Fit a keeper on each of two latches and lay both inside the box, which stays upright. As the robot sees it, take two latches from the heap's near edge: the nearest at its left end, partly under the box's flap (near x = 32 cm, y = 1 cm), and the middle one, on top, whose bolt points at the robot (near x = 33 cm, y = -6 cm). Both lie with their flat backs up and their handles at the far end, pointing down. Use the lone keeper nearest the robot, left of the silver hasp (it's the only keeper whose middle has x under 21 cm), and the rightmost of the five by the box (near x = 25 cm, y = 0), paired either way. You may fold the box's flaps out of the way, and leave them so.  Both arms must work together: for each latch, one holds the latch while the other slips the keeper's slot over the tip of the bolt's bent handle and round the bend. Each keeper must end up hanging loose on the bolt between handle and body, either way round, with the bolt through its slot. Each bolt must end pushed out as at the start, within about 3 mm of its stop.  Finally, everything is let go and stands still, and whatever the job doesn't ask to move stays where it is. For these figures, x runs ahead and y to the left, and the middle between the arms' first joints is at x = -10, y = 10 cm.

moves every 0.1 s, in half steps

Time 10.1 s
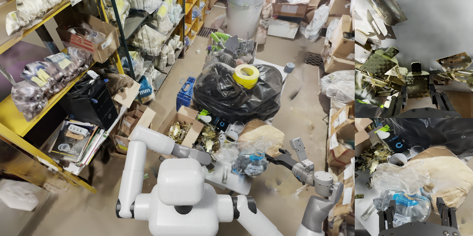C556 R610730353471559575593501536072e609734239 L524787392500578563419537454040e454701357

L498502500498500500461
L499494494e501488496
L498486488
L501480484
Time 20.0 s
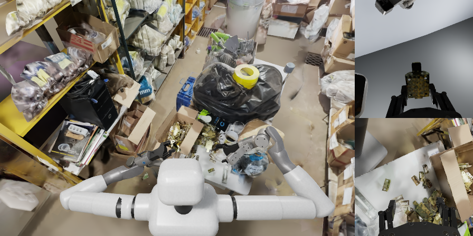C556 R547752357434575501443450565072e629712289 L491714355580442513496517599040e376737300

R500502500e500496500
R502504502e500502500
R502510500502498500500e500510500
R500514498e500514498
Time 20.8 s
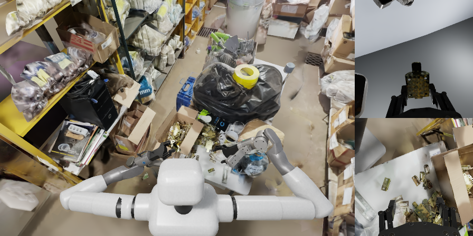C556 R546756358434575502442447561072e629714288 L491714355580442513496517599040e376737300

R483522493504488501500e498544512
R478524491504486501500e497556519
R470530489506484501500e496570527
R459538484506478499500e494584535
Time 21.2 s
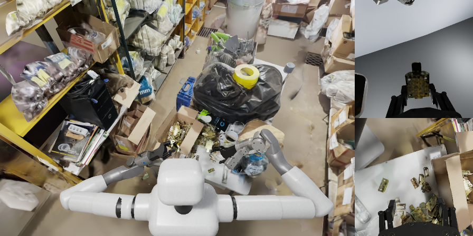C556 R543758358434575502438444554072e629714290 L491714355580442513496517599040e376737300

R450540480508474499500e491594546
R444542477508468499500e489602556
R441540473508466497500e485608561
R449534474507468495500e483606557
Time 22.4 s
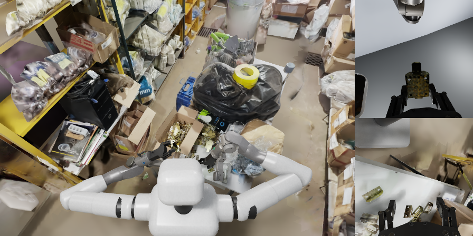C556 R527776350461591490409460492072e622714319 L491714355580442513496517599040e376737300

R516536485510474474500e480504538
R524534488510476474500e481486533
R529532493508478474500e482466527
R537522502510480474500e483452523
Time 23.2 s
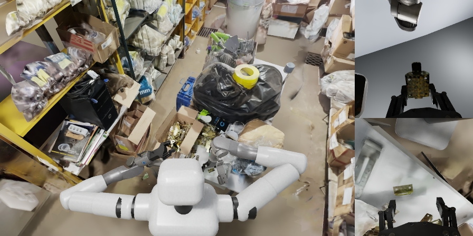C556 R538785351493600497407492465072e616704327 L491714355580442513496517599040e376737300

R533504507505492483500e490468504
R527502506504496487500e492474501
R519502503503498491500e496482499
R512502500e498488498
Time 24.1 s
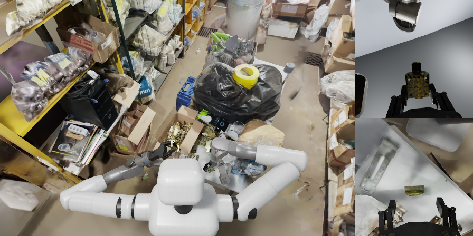C556 R542785352500600500407500463072e615700327 L491714355580442513496517599040e376737300

hold
hold
hold
hold
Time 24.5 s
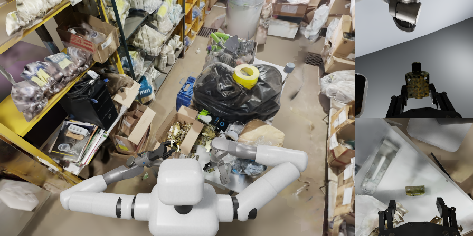C556 R543785352500600500407500463072e615700327 L491714355580442513496517599040e376737300

R500508500500500500476
R498516502500500500476
R498518500498500500484
R498516502
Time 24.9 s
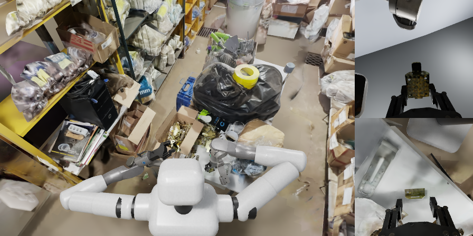C556 R543787352500600499407500462049e615702328 L491714355580442513496517599040e376737300

R501514504
R498514502
R498510502
R500510502
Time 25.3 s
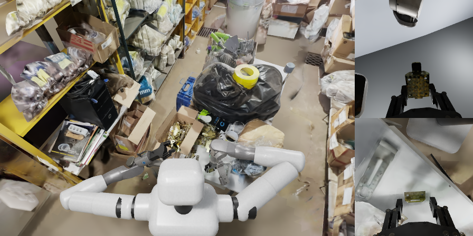C556 R543790352500600499408500462049e615704329 L491714355580442513496517599040e376737300

R501508504
R498508502
R500508502
R500508502
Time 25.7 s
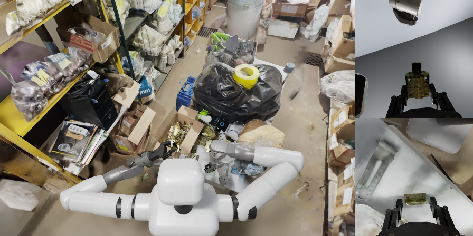C556 R543792352500600499408500462049e615705329 L491714355580442513496517598040e376737300

R500506502
R500506502
R500506502
R500508502
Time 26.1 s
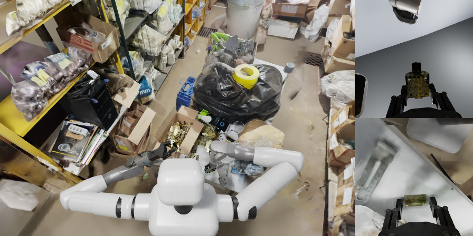C556 R543793352500600500408500462049e615706329 L491714355580442513496517598040e376737300

R500508502
R500508502
R498506502
R500506502
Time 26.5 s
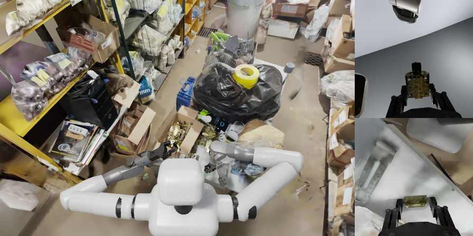C556 R542794352500600500408500462049e615707329 L491714355580442513496517598040e376737300

R500508502
R500500500500500500500
R500500500
R500494502
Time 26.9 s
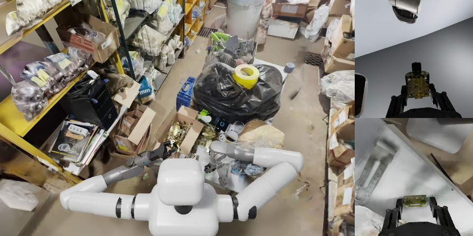C556 R542793352500600499408499461049e615707329 L491714355580442513496517598040e376737300

R500494500
R501496504
R501498504
R501498504
R503500506
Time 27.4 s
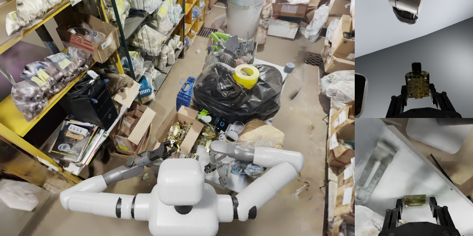C556 R542793352500600499408499461049e615707329 L491714355580442513496517598040e376737300

R503502506502502498500
R503504506
R501504504
R500504502
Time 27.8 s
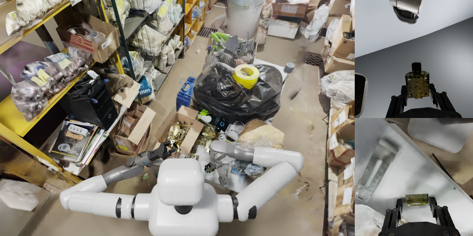C556 R543793353501600500407501462049e615707329 L491714355580442513496517598040e376737300

R498504500
R498506500
R500506500
R500504500
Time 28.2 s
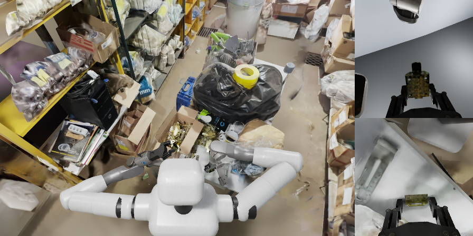C556 R543793353500600500408501462049e615708329 L491714355580442513496517598040e376737300

R502506500
R502506500
R502506500
R502506500
R502506500
R502506500
R502506500
R502506500
R502506500
R502506500
R502506500
R502506500
R502506500
R502506500
R502500500
R504494497498504500500
R504496497
Re498486498
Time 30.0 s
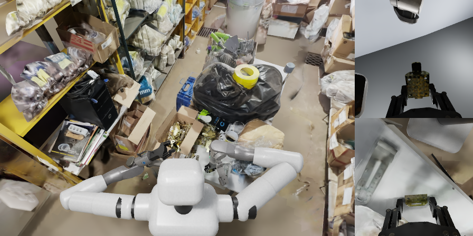C556 R543793352500600499407500463048e615708329 L491714355580442513496517598040e376737300

R502504500e498488500
R502504502
R500504500500500500460
R500502498500500500460
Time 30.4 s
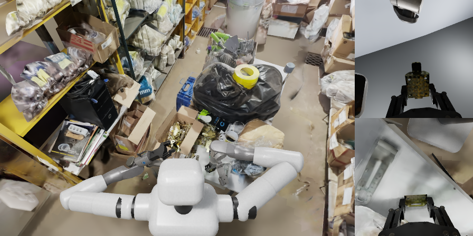C556 R543793353500600500407500463039e615707329 L491714355580442513496517598040e376737300

R500502498500500500462
R500502498500500500462
R502502498500500500462
R500490498
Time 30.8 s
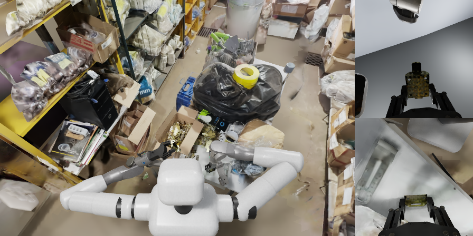C556 R543793353500600500407500463039e615707329 L491714355580442513496517598040e376737300

R500478498
R500468502
R501476506
R501478506e497476496
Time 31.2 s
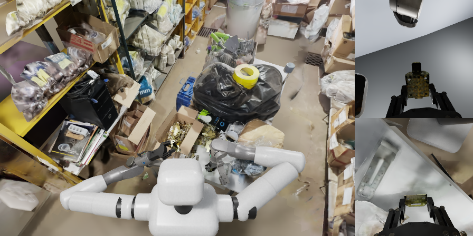C556 R543789352500600499407500463039e615704328 L491714355580442513496517598040e376737300

R500472502e497470496
R501468504
R501478504
R501490504
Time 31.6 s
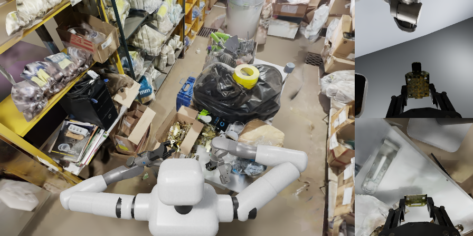C556 R543785352500600499407500463039e615700327 L491714355580442513496517598040e376737300

R500496502
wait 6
Re498498500
R506498499498504500490e500494498
R511498494496510501490e503488491
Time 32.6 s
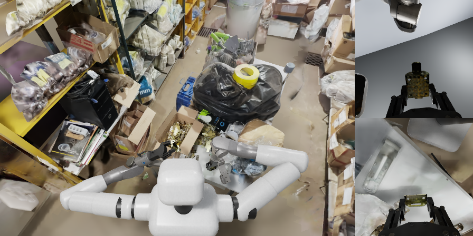C556 R544784352500600499407500464039e615699326 L491714355580442513496517598040e376737300

R517494493494514501490e505484483
R519490493494520501490e509480478
R523488494492524503490e511478470
R523486492491528506490e514476463
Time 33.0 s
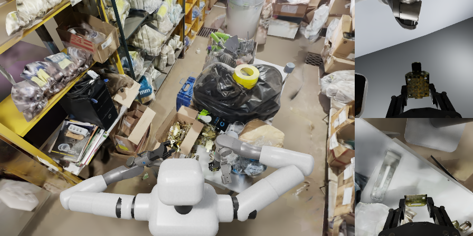C556 R547782349498600493403496478039e617695321 L491714355580442513496517598040e376737300

R521482493491532508490e515474455
R517478493492536511490e516476451
R511474494492540515490e519480442
R506470497491544518490e519486440
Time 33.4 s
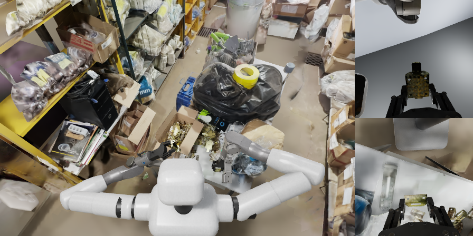C556 R549778347486598487401486504039e621691311 L491714355580442513496517598040e376737300

R496466499491544522490e518492438
R486460504492546528490e518500436
R479454507491546534490e520508434
R470448513490546538490e518518438
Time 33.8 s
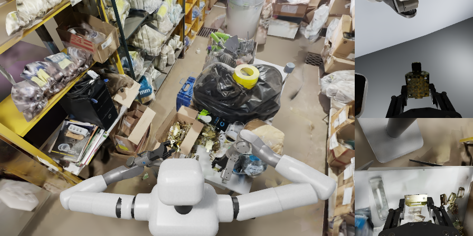C556 R545769346461591488412467536039e624692299 L491714355580442513496517598040e376737300

R463442520491544542490e517526443
R457436525491542544490e516532449
R456428527491538546490e515538455
R454422528490534550490e512544462
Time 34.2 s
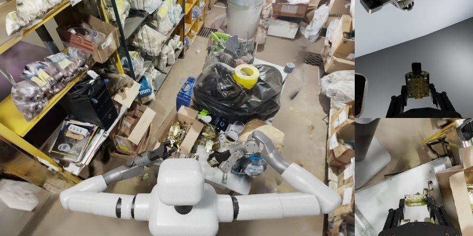C556 R535756350431572496440447560039e627699289 L491714355580442513496517598040e376737300

R452416530488532553490e512548472
R454412532488528551490e509550482
R456408529486522549490e507550495
R458408527485518547490e505548503
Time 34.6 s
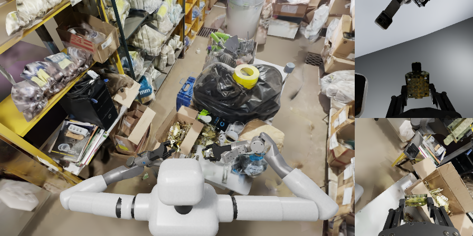C556 R525737355410543504474439575039e629708286 L491714355580442513496517598040e376737300

R461410524485514545490e504544512
R465414520485508543490e501540518
R466420518482506539490e500536526
R468426515481504535490e499530531
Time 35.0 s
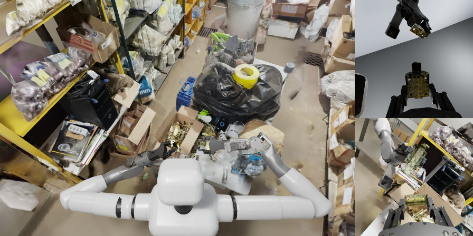C556 R518720358401515506496445583039e629716290 L491714355580442513496517598040e376737300

R469434511482500529490e497522533
R471442509482498525490e496516535
R473448508483496521490e496508535
R475456508484496517490e495504533
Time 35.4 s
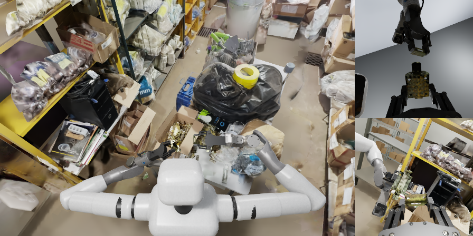C556 R512708359400498503503456590039e629719296 L491714355580442513496517598040e376737300

R477464508486498514490e495502529
R479470505487498510490e496500525
R482480503489496508490e496498523
R484484503491496506490e497496519
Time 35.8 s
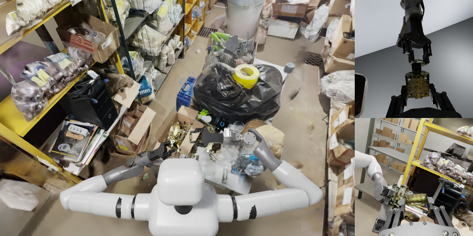C556 R507702359400490500504464593039e628719301 L491714355580442513496517598040e376737300

R490490504492500503490e498496512
R495494505e499498506
Re498498502
hold
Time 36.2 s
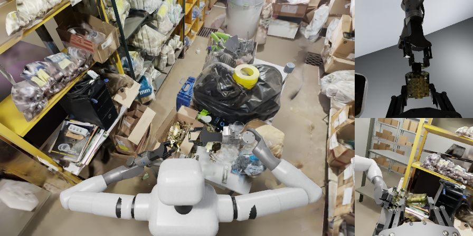C556 R506701360401489500504466594039e627719302 L491714355580442513496517598040e376737300

hold
hold
hold
R498500498499498504490e499502504
R488494488494492513490e497504517
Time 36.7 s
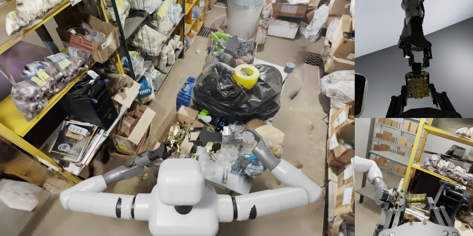C556 R506701359401487499504467594039e627719304 L491714355580442513496517598040e376737300

R476486477488484524490e493506530
R469482469483480533490e487508545
R469480469478480540490e482508552
R473484472473480545490e479508558
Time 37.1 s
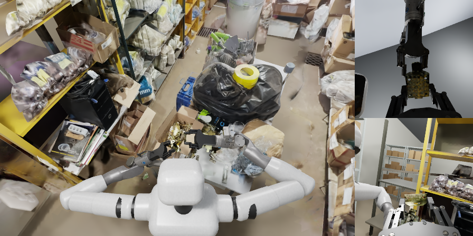C556 R501696354409460491498480598039e624721312 L491714355580442513496517598040e376737300

R477492483467484544490e474506563
R483504497464488538490e471502561
R486516504465494534490e469498558
R490526512468500525490e470496553
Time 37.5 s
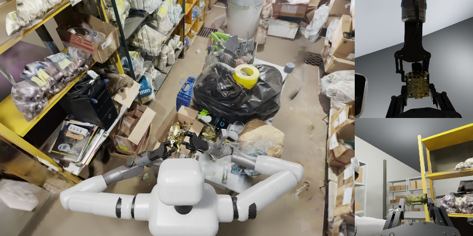C556 R499696355424435499496504600039e619721323 L491714355580442513496517598040e376737300

R492530513470502517490e472494543
R494528513478502512490e479494532
R495520507487502506490e485498521
R498510502e495498507
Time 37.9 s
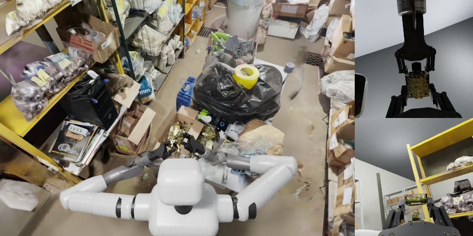C556 R498701357429430510497517598039e615720329 L491714355580442513496517598040e376737300

hold
hold
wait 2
R485506496e486504516
R457518495500500502490e461512547
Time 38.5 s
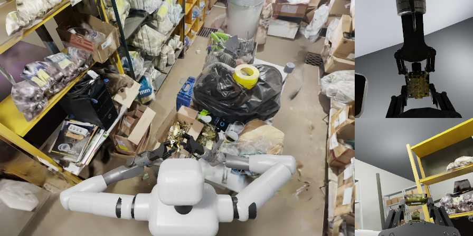C556 R496701357430430510497517599039e613721331 L491714355580442513496517598040e376737300

R450524494501500504490e452516554
R471516495e471510531
R492508501
hold
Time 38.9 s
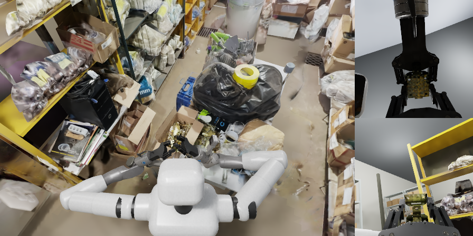C556 R491704356431429510496517599039e608723337 L491714355580442513496517598040e376737300

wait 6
R498500498
R497502496501500504490
R495502497e499532494
R494504499e504538489
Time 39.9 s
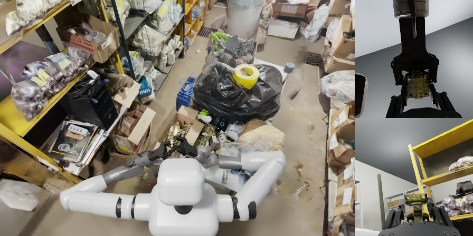C556 R490704355432427509496516599039e607725337 L491714354580442513496517599040e376737300

R499502504
R499504504
R496506503e504528487
R494504499e506536485
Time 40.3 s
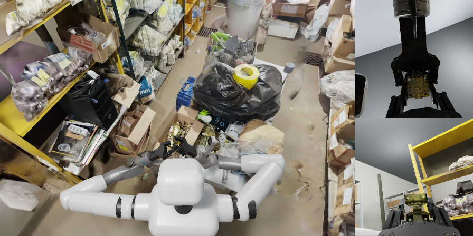C556 R489705355432427509496516599039e608730336 L491714354580442513496517599040e376737300

R499502504
hold
hold
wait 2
R500502500499500496490
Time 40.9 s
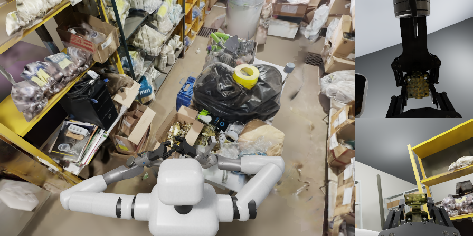C556 R489705356432428510496517599039e608732335 L491714354580442513496517599040e376737300

R498506500499500492490 L502500500499502504490
R498504498499498492490 L502502500
R498506498501498492490e513512480 L500498500501500504490
R497506496501498492490e513516478 L500500500501500504490
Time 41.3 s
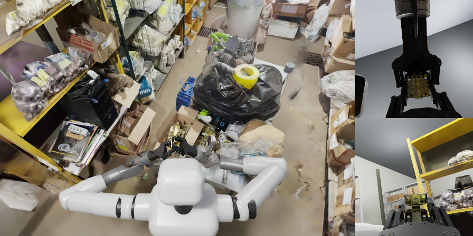C556 R488706356427432509496517599039e610732332 L491715355582444513496517598040e375736300

hold
R498502498499500494490 L500500500501502506490
R495502497501498492490 L500500500499502508490
R495502497500498490490 L498500500499502508490
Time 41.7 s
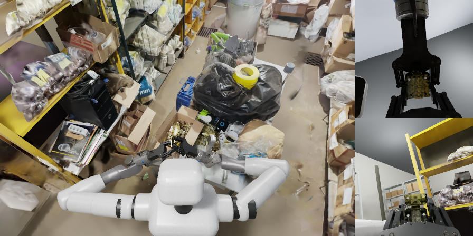C556 R488707356424435509497517598039e612732330 L491715355584447512496517598040e375734299

R495502497501498492490
R496502499500498490490e512494486 L498500500501502508490
R496504499499498484490e516488483 L498500500500502512490
R498500498501498484490 L498500498500502512490
